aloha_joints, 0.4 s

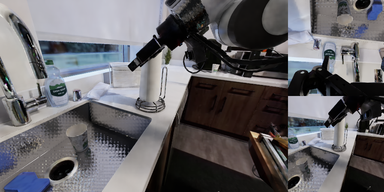R joints 20 -5 -6 -140 -5 182 5, 623 163 239, 70 19 -69, -26 97 0, 87. Camera 421 481 299, 42 -82 -39, -88 -47 4
[0.352, -0.079, -0.108, -2.438, -0.089, 3.182, 0.086, 0.99]

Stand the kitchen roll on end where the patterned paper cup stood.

[0.311, -0.368, -0.116, -2.559, -0.111, 3.033, 0.074, 0.99]
